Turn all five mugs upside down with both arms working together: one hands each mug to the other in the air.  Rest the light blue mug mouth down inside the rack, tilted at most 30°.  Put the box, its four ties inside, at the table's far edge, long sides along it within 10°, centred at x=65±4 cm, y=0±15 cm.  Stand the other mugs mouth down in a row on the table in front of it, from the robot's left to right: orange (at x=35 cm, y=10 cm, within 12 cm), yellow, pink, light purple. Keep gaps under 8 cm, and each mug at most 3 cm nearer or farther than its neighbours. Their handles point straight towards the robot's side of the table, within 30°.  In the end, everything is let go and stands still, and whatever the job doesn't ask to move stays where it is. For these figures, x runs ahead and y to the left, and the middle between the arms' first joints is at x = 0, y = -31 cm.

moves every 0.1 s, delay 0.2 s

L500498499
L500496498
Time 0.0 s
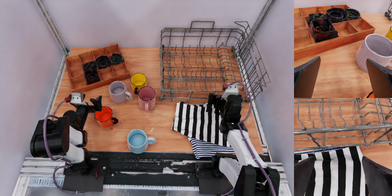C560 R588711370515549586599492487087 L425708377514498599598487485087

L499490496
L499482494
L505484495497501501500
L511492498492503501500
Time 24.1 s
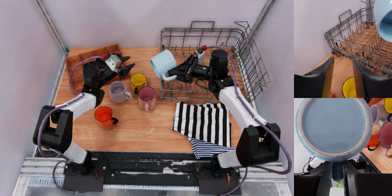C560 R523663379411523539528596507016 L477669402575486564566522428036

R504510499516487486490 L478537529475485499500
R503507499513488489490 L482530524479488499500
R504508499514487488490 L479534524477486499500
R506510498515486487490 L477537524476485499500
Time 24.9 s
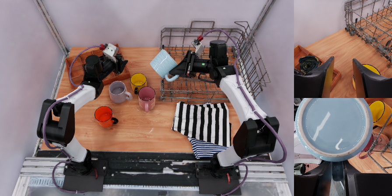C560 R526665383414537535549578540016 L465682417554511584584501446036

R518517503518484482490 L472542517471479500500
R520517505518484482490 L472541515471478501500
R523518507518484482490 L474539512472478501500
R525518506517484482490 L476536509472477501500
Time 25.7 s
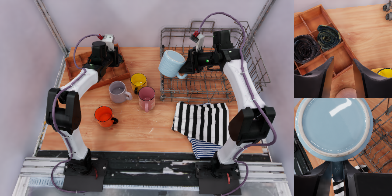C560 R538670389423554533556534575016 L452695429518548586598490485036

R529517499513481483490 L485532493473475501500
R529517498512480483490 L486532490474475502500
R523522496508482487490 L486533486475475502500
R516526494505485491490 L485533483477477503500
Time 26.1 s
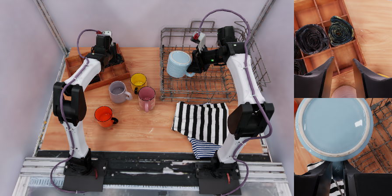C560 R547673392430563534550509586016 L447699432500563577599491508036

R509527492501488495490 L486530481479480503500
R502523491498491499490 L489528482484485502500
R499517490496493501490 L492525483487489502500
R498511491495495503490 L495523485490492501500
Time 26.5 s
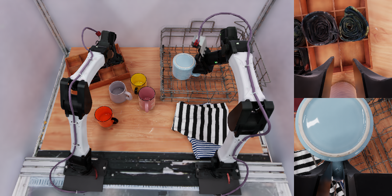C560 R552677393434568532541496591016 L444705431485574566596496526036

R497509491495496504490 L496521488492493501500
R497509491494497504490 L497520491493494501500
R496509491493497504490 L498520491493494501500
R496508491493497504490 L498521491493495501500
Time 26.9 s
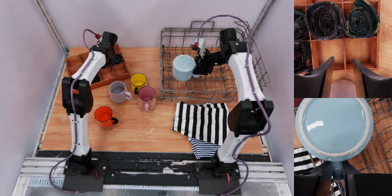C560 R552678393434568532539494592016 L443708429481577562595498531036

R495507491494498504490 L498519491493495501500
R494504493496498505490 L499515492494496501500
R494499495498498504490 L499512492495497500500
R495495497500499504490 L500510492495497500500
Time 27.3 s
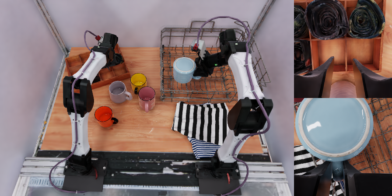C560 R552681392434569528538499592016 L442711428480578560594499533036

R497495499 L500509492496497500500
R498496500 L500509492496497500500
R500497501 L500509493496498500500
R500497501 L501508494496499500500
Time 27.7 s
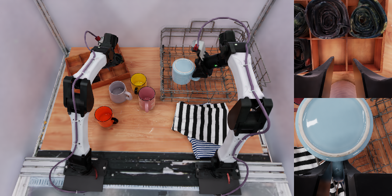C560 R551681391431567526537502593016 L442712428479578559594499535036

R501497501 L501507496497499501500
R501498501 L501503498
R501498501 L501498501
R501498501 L500495502
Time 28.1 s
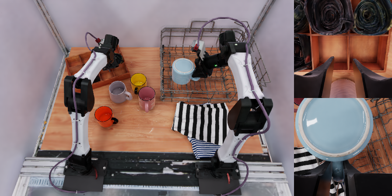C560 R551681391431567526537502593016 L442715426478581555593502536036

R500498501 L500494503
R500498501 L500495503
R500498500 L500496503
R500498500 L500496502
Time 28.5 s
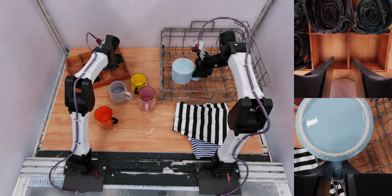C560 R551681391431567527537501593016 L442714426477581555593502536036

R500498499
R500497499
R500497499
R500498499
hold
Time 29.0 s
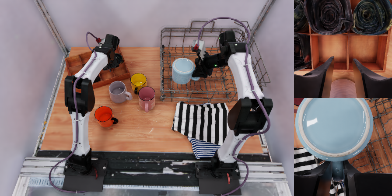C560 R551681391431567527537501593016 L442714426477580555593501536036

hold
hold
hold
hold
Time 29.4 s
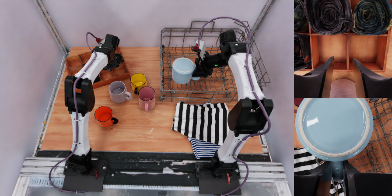C560 R551680391431567527537501593016 L442714426477580555593501536036

R502506502500498499490 L502502504
R503512505500497499490 L504505508
R505521509501495499490 L506507511
R508531512501493499490 L507511513
R510541516500491499490 L506529508
R510548519500490500490 L504543503
R506540515499491501490 L502538500
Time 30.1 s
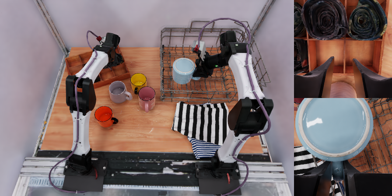C560 R553685393431568526533497594016 L444715430478579557593500536036

R504537514500491502490 L501539499
R503535513501490502490 L502536501
R501540511501490503490 L502532501
R501547508500491503490 L501531500
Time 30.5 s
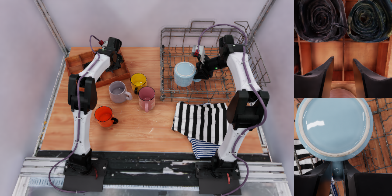C560 R555693396430568522527496596016 L444722430478579557593501536036

R499549505499492503490 L501526499
R498547503498492503490 L501522499
R497540503499494503490 L501518498
R497534502499496504490 L501517497
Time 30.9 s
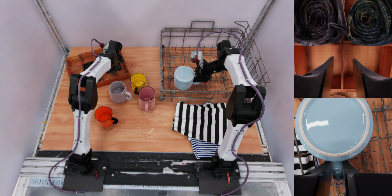C560 R556704398430569519521495598016 L444726431478579557593500536036

R497527499498497504490 L501517496497500500494
R497522500498498504490 L500517495497500500494
R497518500497498504490 L500517495497500500484
R497519498496498504490 L500515495497500500488
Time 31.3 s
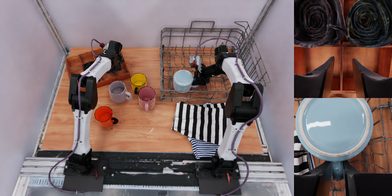C560 R556710399429568518519493598016 L444726431478578558593500536031

R497518496495498504490 L501510497498500500474
R497518496495498504490 L501503499499500500481
R497517495495498504490 L501497501500500499489
R497517495495498504490 L501496501
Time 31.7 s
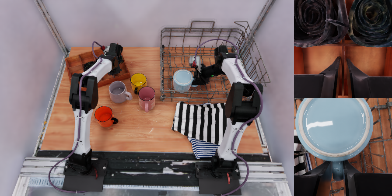C560 R556711399429568519518492598016 L444731430477580555593501537004

R497517495494499504490 L501494501
R497516495494499504490 L501492501
R498514495495499503537 L501490501500502500498
R498512495495499501537 L501488502500503500498
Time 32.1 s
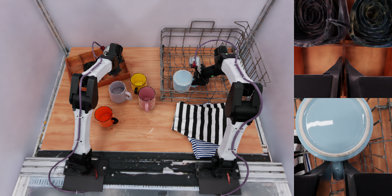C560 R556712400428566519518493598016 L444731430477580555593501537004

R498511494496499499533 L501487503500506500498
R501511495496500497500 L500486504500508500498
R503509495497500496500 L499486506500513500498
R503507496497500496500 L498486508501516500498
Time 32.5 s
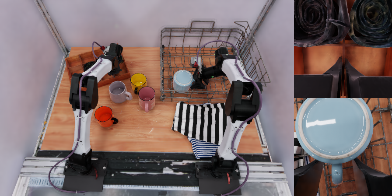C560 R555713399424563517518495598052 L444731430477580555593501537004

R505502496498500496500 L497486510501521501498
R508497496498500496500 L496486510501524502498
R513487497499500496500 L495486511501524502498
R518477498500500496500 L495486512502524502498
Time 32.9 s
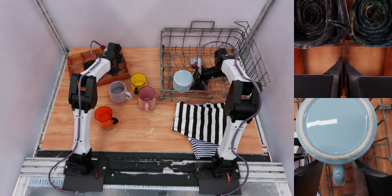C560 R555714398425564515518497598052 L443731431485581556596499526004

R522467500501501497500 L495487512503521502498
R527463499500501497500 L496487512503520502498
R526462497500502496483 L497488512503517502498
R521462495499501496483 L497489512504515501498
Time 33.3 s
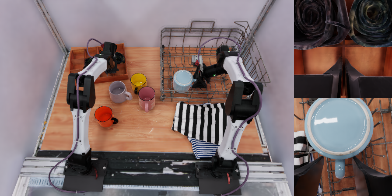C560 R558706399425564516516495599052 L442731433494582557599499512004

R501466493499500493488 L498489511504512501498
R485469494500500490500 L499489510504509501498
R485480494499501491500 L499489510504508501498
R477478493500502490500 L500489510504507501498
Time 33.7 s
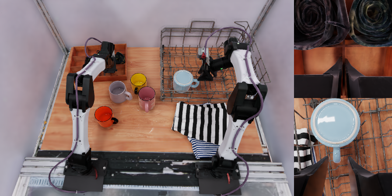C560 R561696399427566517516493598035 L441731433498582557600499505004

R475470495503504490500 L499489510504507501498
R479466497505506490500 L500490509504506501498
R474461498508507490500 L500490508504504501498
R471461498509508491500 L500490507504502501498
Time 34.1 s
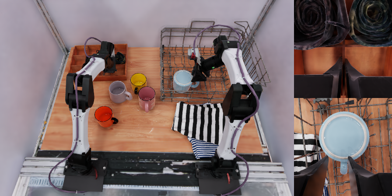C560 R550696396431572510513498599035 L441731434500582557600499501004

R468463499509509491500 L499490507503500501498
R478469501508509493500 L499490507503499501498
R479474499507511494500 L498490506503498500498
R478476498507512494500 L499491505503498500498
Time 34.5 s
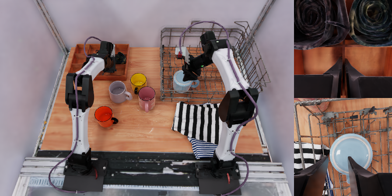C560 R536689392437576513513495599035 L442731435502582557600500497004

R472475494507513495500 L498491504503497500498
R477475496507511496500 L499491504503498500498
R476478494507512497500 L498491504503497500498
R477482495506514498500 L498491504503497500498
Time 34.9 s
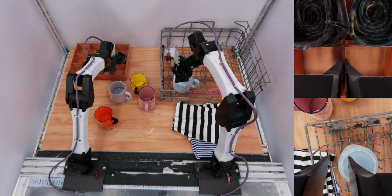C560 R527688388441579515517494598035 L442731435502582557600500497004

R473484492506515498500 L498491504503498500498
R478482496507513499500 L498492504503498500498
R476482495507513500500 L498492504503498500498
R477485495507515500500 L499492504503498500498
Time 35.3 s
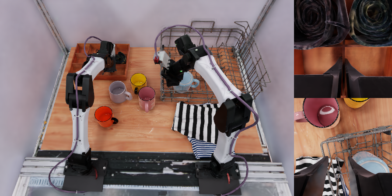C560 R518689382445582516522496597035 L442731435502582557600500497004

R472488492506517500500 L499492504503498500498
R477486496507515501500 L499492503503498500498
R475486496507515503500 L499493503
R477488497508517504500 L499493503
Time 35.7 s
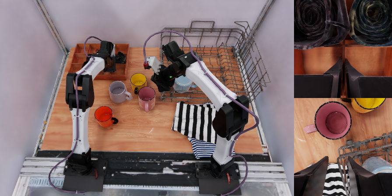C560 R509691376449585517529497596035 L441731435501582558600500498004

R473491494508519504500 L500493502
R477487498508516505500 L500494501
R472486499509517507500 L501494501
R473486503509519509500 L500495501
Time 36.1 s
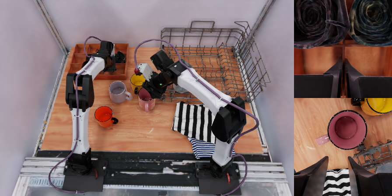C560 R501696369453586520537499593035 L441730435501581558600500499004

R473488502509520509500 L500495500
R472485502510518509500 L500495500
R474481504510516510500 L500496500
R479479509510515511500
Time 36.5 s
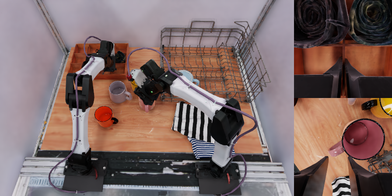C560 R494700364455586524546499589035 L441729436501581559600500500004

R483479511510515511500
R486479512510513510500 L501502499
R486477511510512510500 L501502499
R487475511510510510500 L501503499
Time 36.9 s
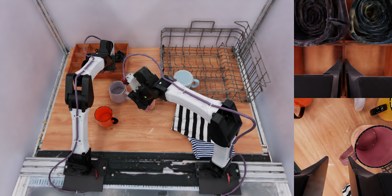C560 R489702362454584528553500585035 L441728436501580560600500500004

R488475511510510510500 L500503499
R489475511509510509500 L500503499
R489474511509509509500 L500503499
R491473513509508509500 L501503499
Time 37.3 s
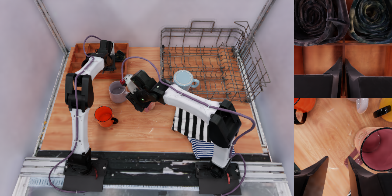C560 R486703361454583530556501583035 L441728436501580560600500500004

R493474514509508508500 L501503499
R495474514509507507500 L500503499
R496475514509507507500 L500503499
R496475513509506507500 L500502499
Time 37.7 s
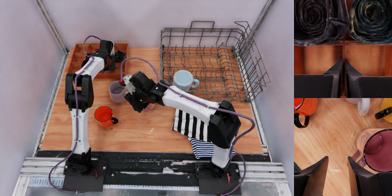C560 R485703360453582532558501582035 L441728436501580560600500500004

R496475514509506507500 L501503499
R497477512508505506500 L501503499
R498481509506503505500 L500502499
R498489505504502503500 L500502499
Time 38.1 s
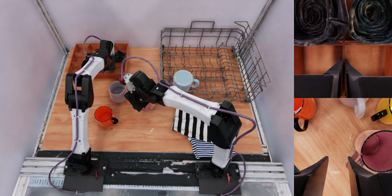C560 R484699362452579537561500579035 L441728436501580560600500500004

R499497502 L500502499
R500502500 L501502499
R500504499 L500502499
R501504498 L500502499
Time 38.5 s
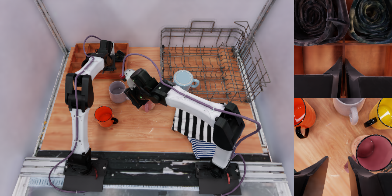C560 R484696364450576542563498578035 L441728436501580560600500500004

R501504498 L500502499
R501504498 L500502499
R500503499 L501502499
R500502499 L500502499
R500502499 L500502499
R500502499 L500502499
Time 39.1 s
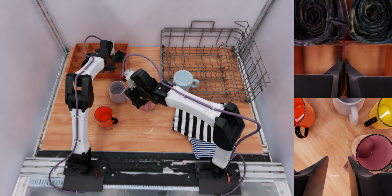C560 R484696364450576542563498578035 L441728436501580560600500499004

L501502499
R500502499 L500502499499500500530
L500502499499500500530
L500503498498499499525
L501510491495499498500
L501518487492498498500
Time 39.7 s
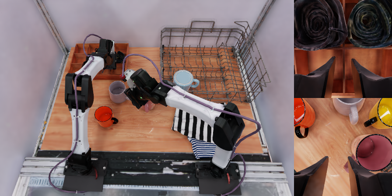C560 R484696364450576542563498578035 L441724439501576565600501497032

L501520486492498498500
L501520487492499499500
L500518488493499499500
L500517490494499499500
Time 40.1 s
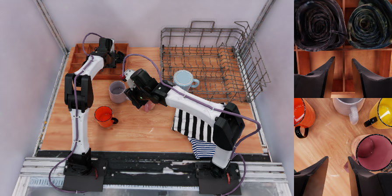C560 R484696364450576542563498578035 L441724438501577564600501498032

L500515493495499499500
L501513494496500500500
L501507495
L501502496
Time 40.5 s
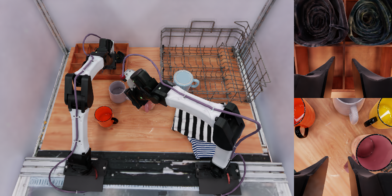C560 R484696364450576542563498578035 L441725436500579561600500499032

L500488494
L500475493
L501460491501500499510
L502443492503500498510
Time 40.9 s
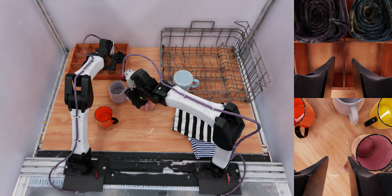C560 R484696364450576542563498578035 L440727433499583556600501499033

L503433496506500497508
R493503500 L509425496510499492500
R486504500 L514427492511497488500
R479506501 L518433486510496485500
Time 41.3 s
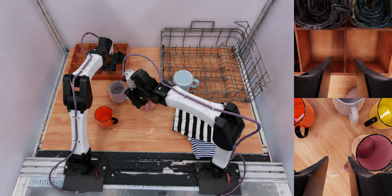C560 R484696364450576542563498578035 L440718430500583556600499500042

R468505503 L520440480508496483500
R461502505 L522446477507496482500
R458501506501502503500 L523450477507497482500
R456503505501503503500 L523450477507497482500
